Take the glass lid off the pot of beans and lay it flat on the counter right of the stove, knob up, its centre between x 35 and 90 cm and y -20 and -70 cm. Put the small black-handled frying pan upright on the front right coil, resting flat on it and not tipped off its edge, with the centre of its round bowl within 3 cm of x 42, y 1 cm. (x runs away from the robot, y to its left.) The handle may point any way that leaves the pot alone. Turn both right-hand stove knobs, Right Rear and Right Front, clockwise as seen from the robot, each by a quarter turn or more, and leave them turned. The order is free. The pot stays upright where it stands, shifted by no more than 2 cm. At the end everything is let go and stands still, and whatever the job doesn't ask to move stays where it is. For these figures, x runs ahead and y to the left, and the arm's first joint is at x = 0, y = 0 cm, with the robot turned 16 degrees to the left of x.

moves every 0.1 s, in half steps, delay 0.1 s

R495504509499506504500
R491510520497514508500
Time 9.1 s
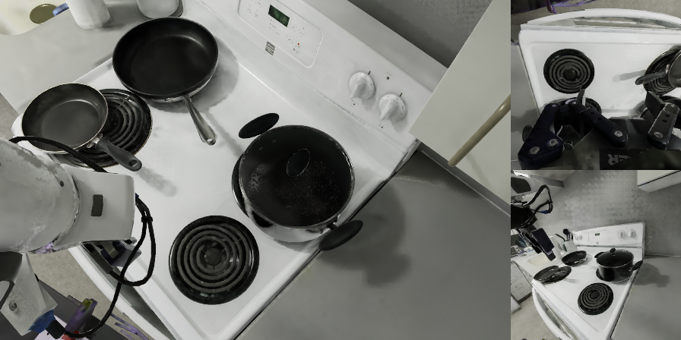C563 R449638298500596528430480569087e381586183

R480522541495530519494
R471532565492542529494
R468538584489552536489
R469540593486558541495
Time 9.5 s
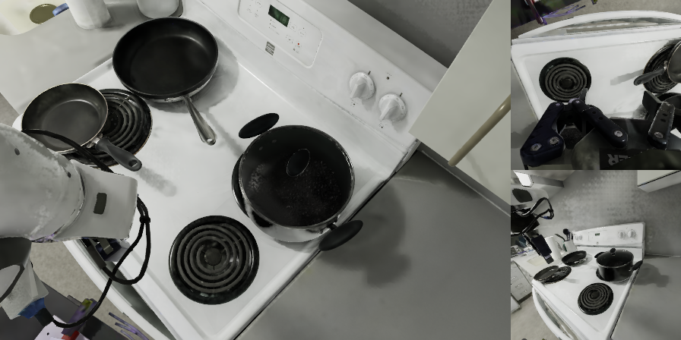C563 R445643304493596526445474580081e383582188

R472538597486560541490
R474538599486562541495
R476536599486562541491
R474536597486562542500
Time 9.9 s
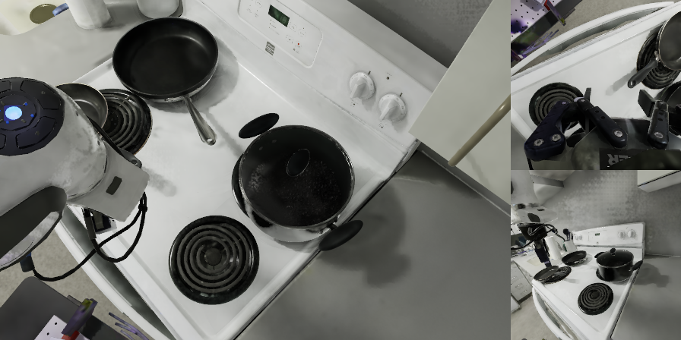C563 R439650317480595523477472593071e388575200

R474534597486562542491
R474534597486562542495
R474534597486562541491
R474536595488562540495
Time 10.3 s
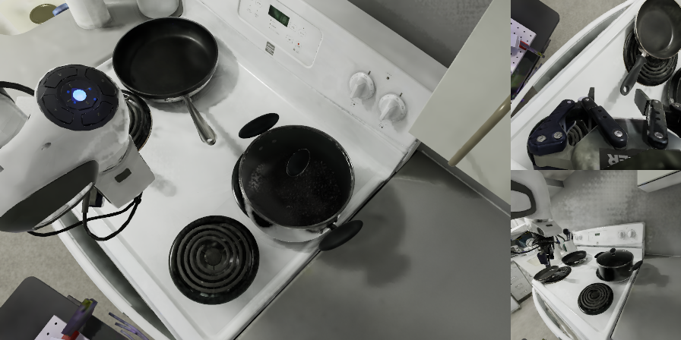C563 R433657330467591525513478597062e395570212

R474542595487560538492
R473548593487558538500
R470564597489550534500
R467578604490542530500
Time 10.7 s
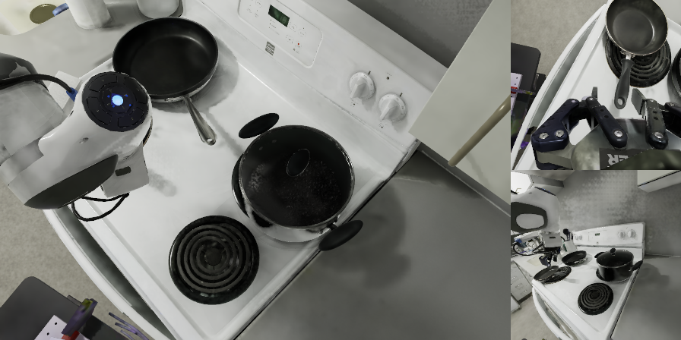C563 R428665342458586531543489590053e401568223

R468582600491534524500
R467582594493530521500
R475560574494524517500
R482540559496520513500
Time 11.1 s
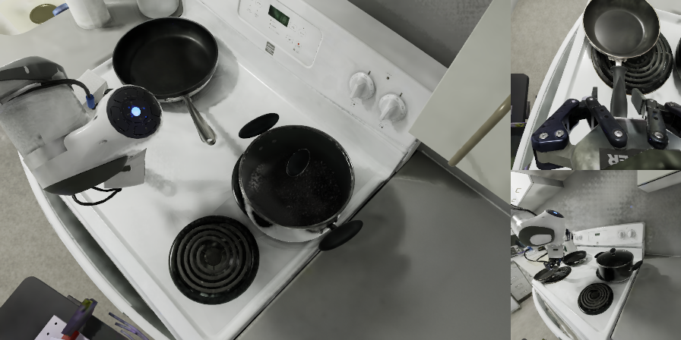C563 R423679353455583534556497583053e407568235

R492514542499514508500
R496496529501510506500
R497488521503506504500
R496486517503506504500
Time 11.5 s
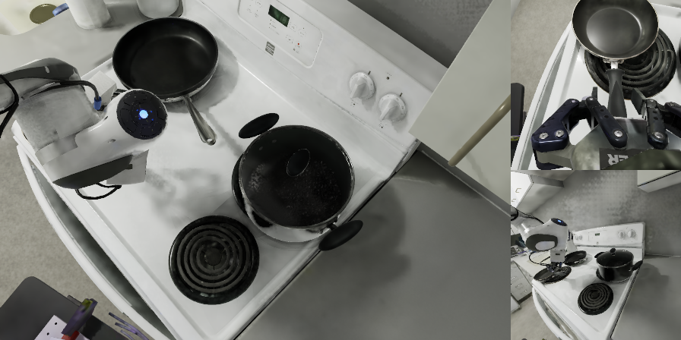C563 R423682357454582534559500581053e410569241

R496488515503506504500
R496490513501506504500
R496492511
R497494507
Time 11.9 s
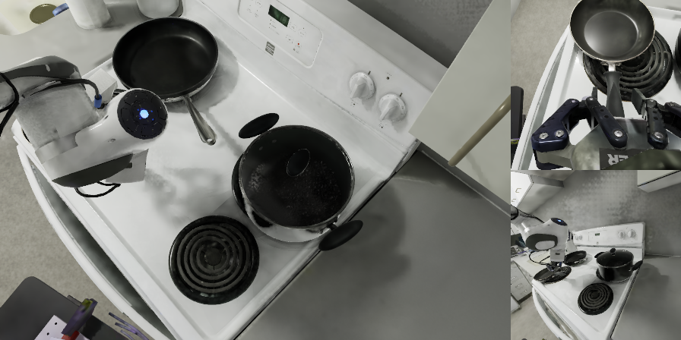C563 R423681358453581536561500580053e410569241

R497498505
hold
hold
hold
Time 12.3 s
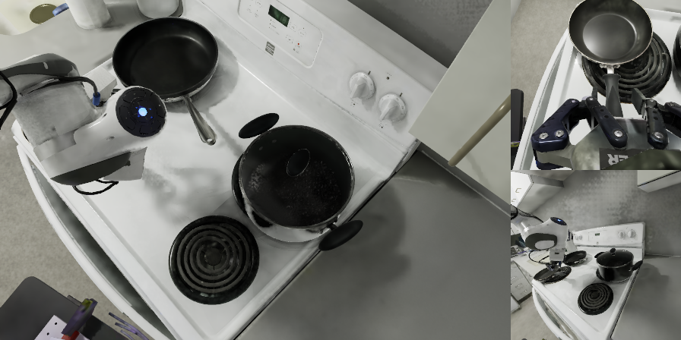C563 R422680358453581536561500579053e411569241

hold
R497514505
R493526507
R486550514500498500495
R481572519500496498495
R481578519502494498493
R483578519502494498500
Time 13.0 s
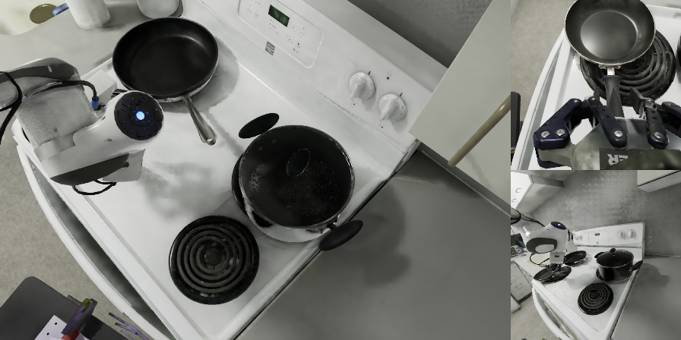C563 R419688361454581536562501578048e412570245

R490560516
R494540515
R500518512
R501506508504496499500
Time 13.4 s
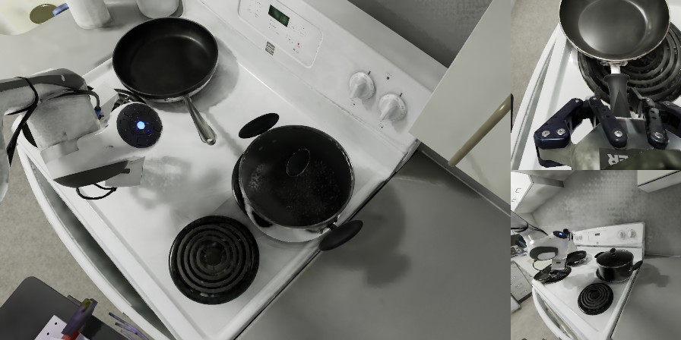C563 R418696362454581535562502579046e415572251

R503500504504496499500
R502498502504496499500
R502498502504494499500
R502500500504494499500
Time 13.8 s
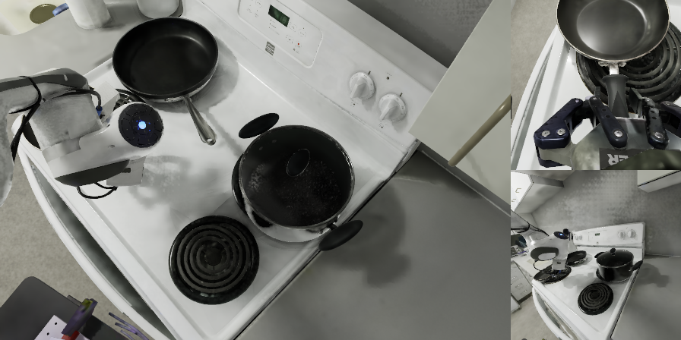C563 R418696363453581535562501579046e415572252

hold
hold
hold
hold
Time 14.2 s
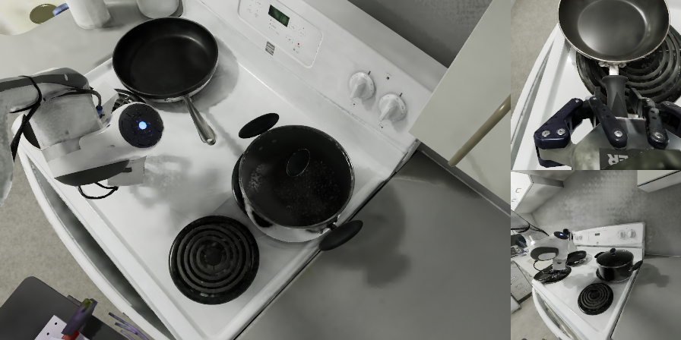C563 R418696363453581536560500580046e415572252

hold
hold
hold
hold
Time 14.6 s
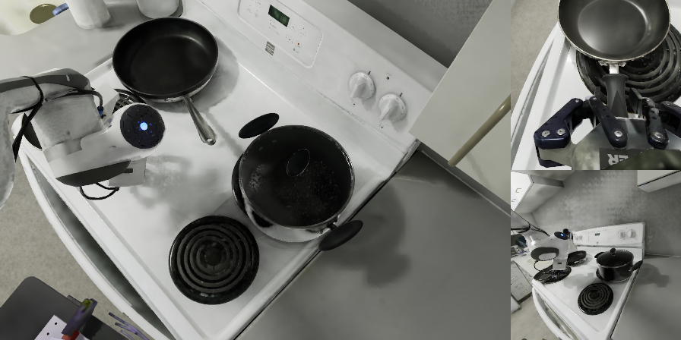C563 R418696363453581535560500580046e416572252

hold
hold
hold
R500498502500500500460
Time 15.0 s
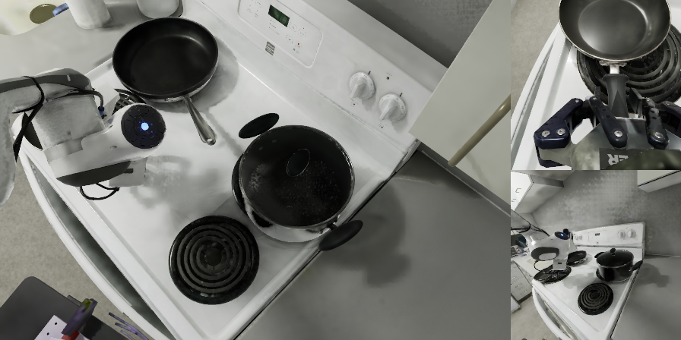C563 R418696363453581535560500580046e416572252

R500498500500500500460
R500498500500500500460
R500500500500500500472
R500500500500500498476
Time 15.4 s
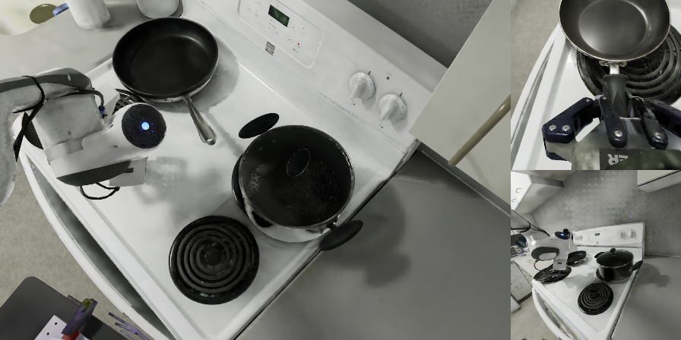C563 R418696363452581535560500580023e416572252

R500500500500500498476
R500500500500500498476
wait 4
R498486498
R497472496
R493440491
R489408483
R487398478
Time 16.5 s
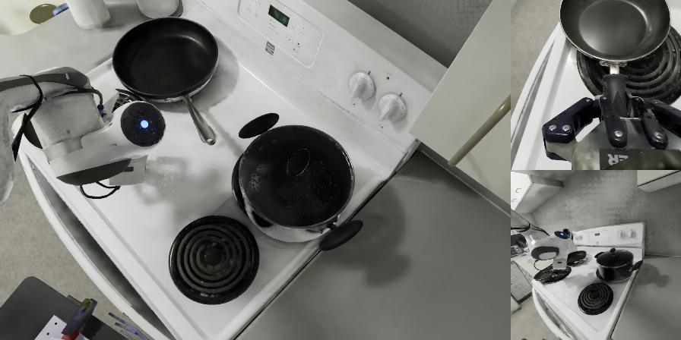C563 R418694363453581535559500581023e415571250

R486398474
R490424473
R494452473
R496474474
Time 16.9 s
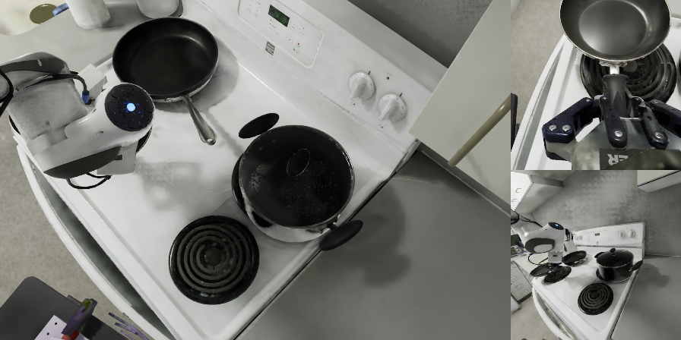C563 R416683363453581536559498581023e411570245

R498484476
R499484480
R499482482
R500480484
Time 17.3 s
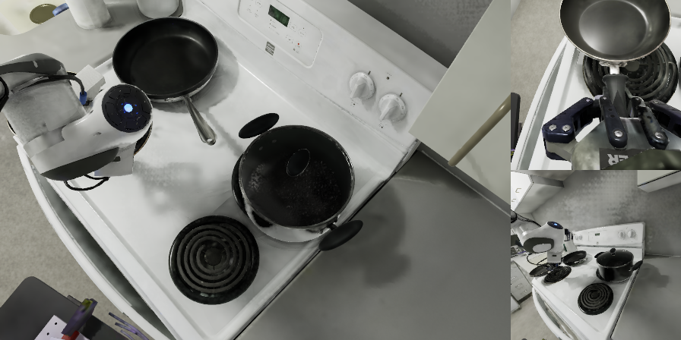C563 R416683361453581535559500581023e410569243

R500482488
R499486490
R499494494
hold
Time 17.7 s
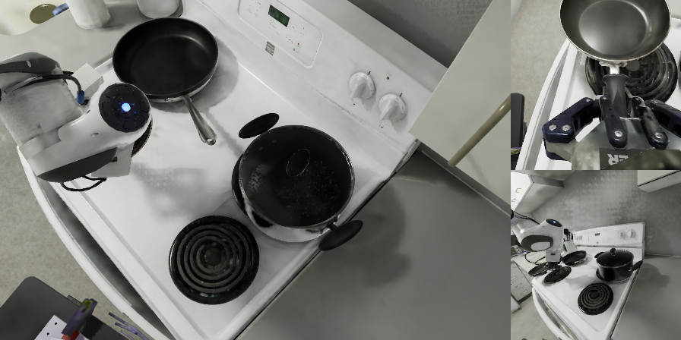C563 R416680360453581535560500580023e409569241

R500506502
R501506504
R501504506
R501504508
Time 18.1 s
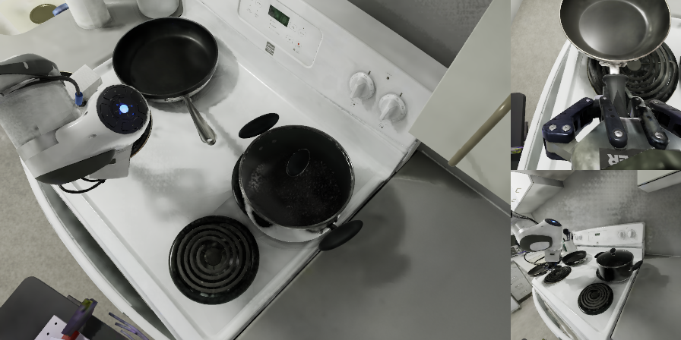C563 R416681359453581535560500580023e409568240

R501504508
R501504508
R501504508
R501504508
R514504496
R524502486
R557500459500498500490
R581498433500494502490
R609496403502492502490
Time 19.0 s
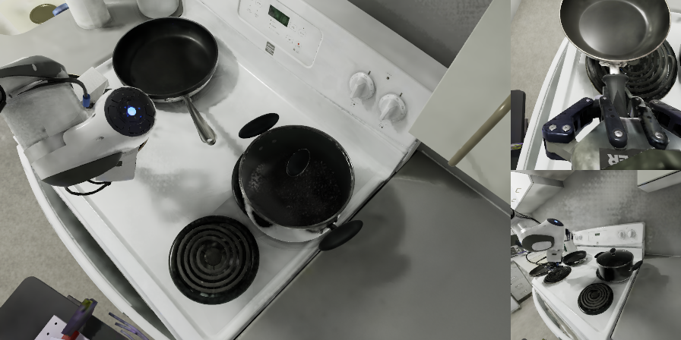C563 R422682356453581534560501580023e410568239

R624492383502492502490
R626488370504492501490
R620484365504492499490
R612484366504494499490
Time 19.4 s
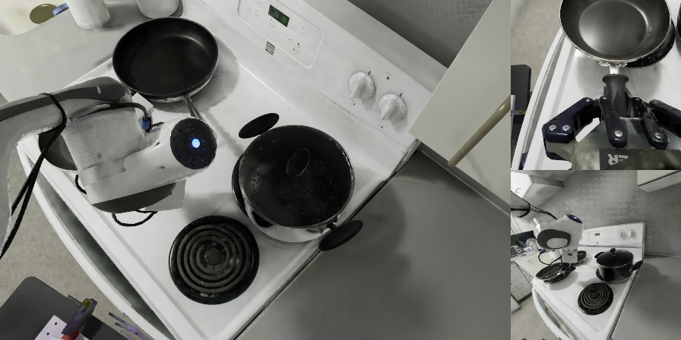C563 R445682339451581532558502582023e413568237

R606484369504496499490
R604486371504496501490
R604486371506496501490
R607486375506496501490
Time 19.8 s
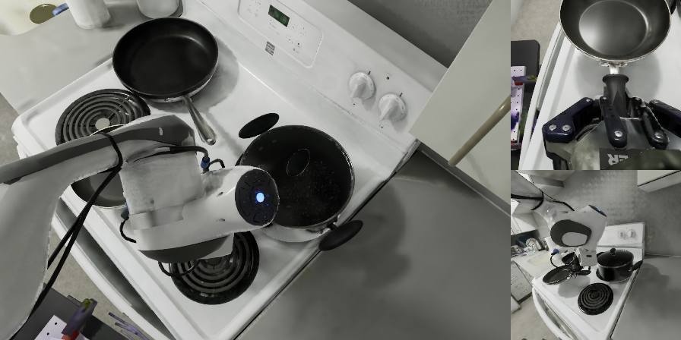C563 R464682319452582532558502582023e415568233

R610486381506496501490
R614488384504496501490
R617492390504494501490
R622504395503494504490
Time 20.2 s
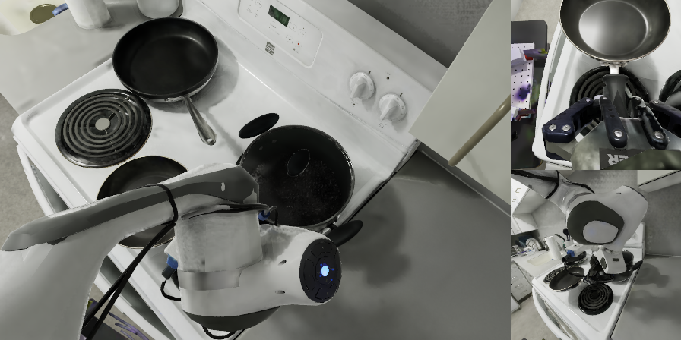C563 R483680298453582533558500581023e419569231

R625514399503494504490
R614536421501494504490
R602552440501492504490
R580566466501492506490
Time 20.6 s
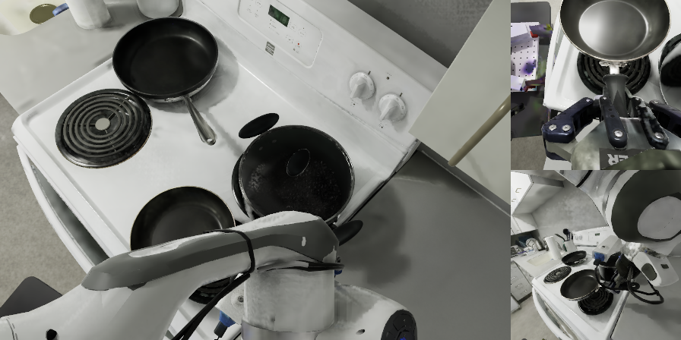C563 R501683283454582534559500581023e429571234

R562572483501492506490
R536562499503492506490
R519550507505494505490
R506530515508496503490
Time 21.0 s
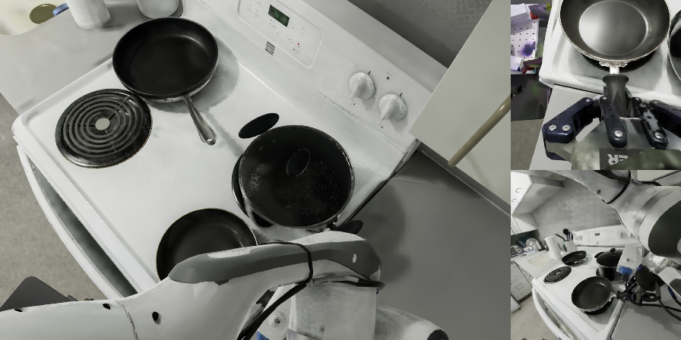C563 R509694278451582530557504582023e439575240

R503516518510498501490
R500508514508500501490
R500504514508500499490
R500504514508500499490
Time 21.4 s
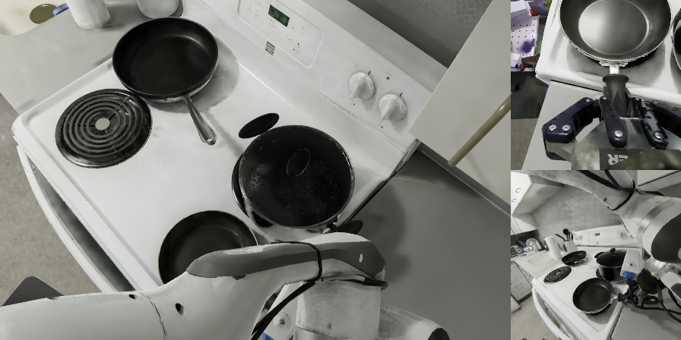C563 R509696279451582530556503583023e442577241

R500504514508500499490
R500504514508500499529
R500504514508500499529
R498504512506500501529
R497506505504500501520
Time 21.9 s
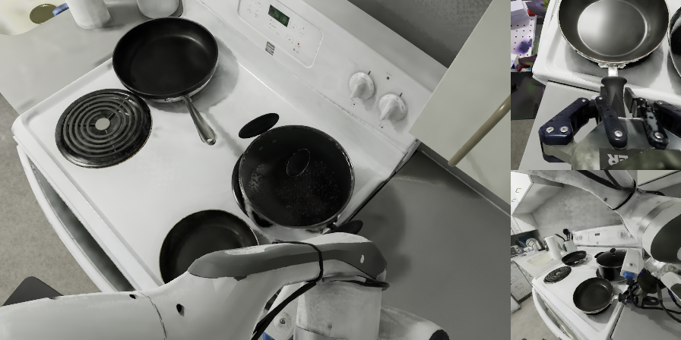C563 R510695281451581533557501582045e442577241

R496508501502498502507
R496508499
R496508499
R496504499
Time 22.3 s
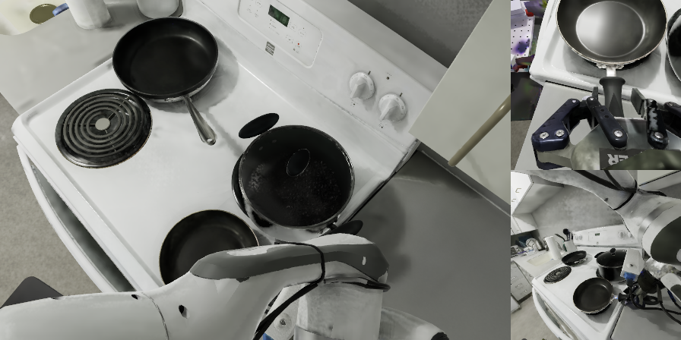C563 R509696281451581533556500583052e442577242

hold
hold
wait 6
R500480500
R500462500
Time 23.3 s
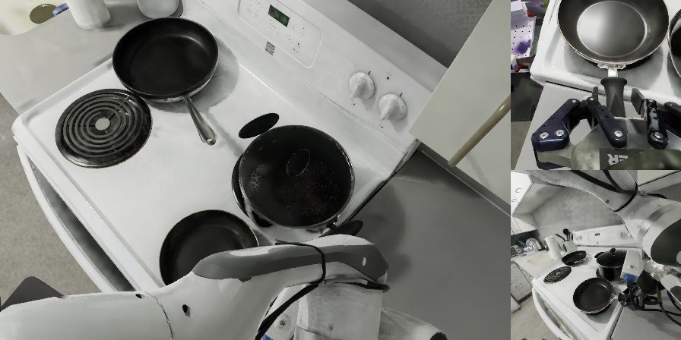C563 R509696281450580533556501583052e442577241

R501420506500500498500
R501384508499498496500
R503370524500476476500
R505370536502454457500
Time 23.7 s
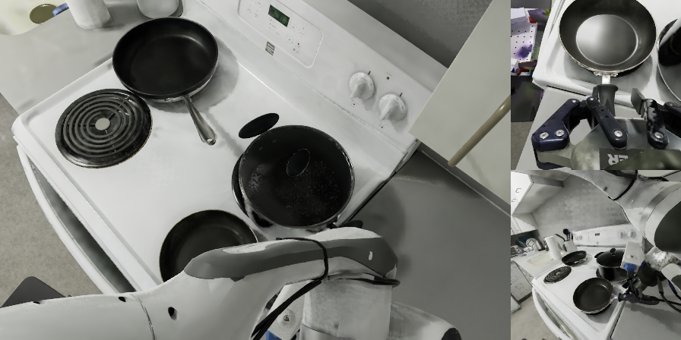C563 R510684283451580534553497585052e438575240

R504380554504438445507
R502392566507428438507
R508406572509426434510
R512414571509426434500
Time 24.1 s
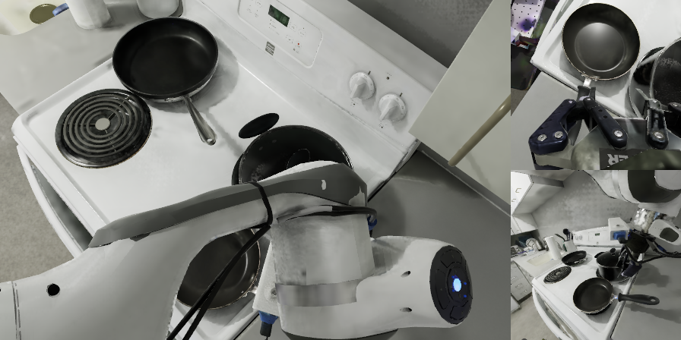C563 R511666293465591524518481596059e428571236

R517428574509426434506
R518438578509426434500
R518456584510424434500
R517472588510424434500
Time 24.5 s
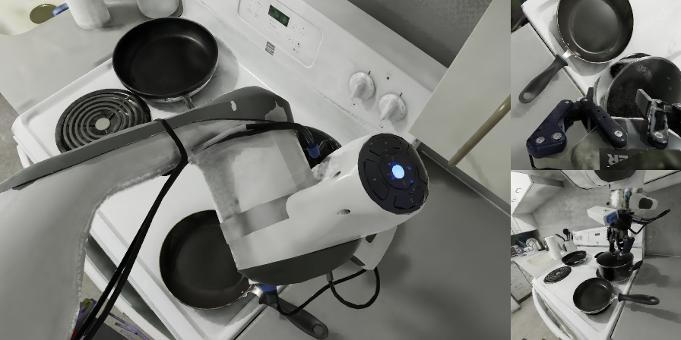C563 R515654307488597522473476593065e420569234

R514490593510424434500
R512502597510424434500
R509508592509430438500
R509510586508434442500
